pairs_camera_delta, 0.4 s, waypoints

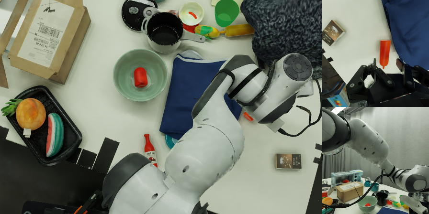R 309 -18 1291, 0 21 98, -74 -66 15, 63. Camera 1322, 0 -22 -98

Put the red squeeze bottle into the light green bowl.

position x=-3 y=+12 z=+46 rotation rx=-0.1 ry=-0.6 rz=+0.6 grip=-1
